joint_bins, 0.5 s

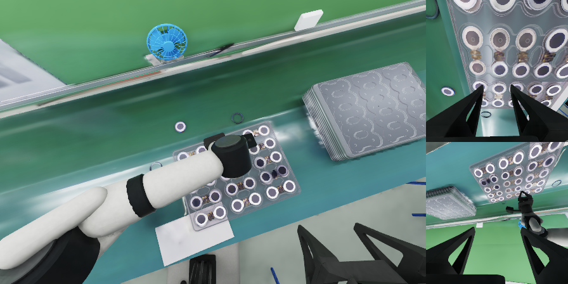R joints 52 83 116 -136 25 -68 -91, 277 -243 321, 56 3 -83, -3 100 2, 90. L joints -55 -4 -67 -73 18 83 -35, 439 -76 63, 1 1 -100, -94 -35 -1, 51. Camera 348 -59 589, 26 0 -97, 0 -100 0

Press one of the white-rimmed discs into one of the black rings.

128 128 128 128 128 128 128 254 130 113 124 156 128 113 130 145
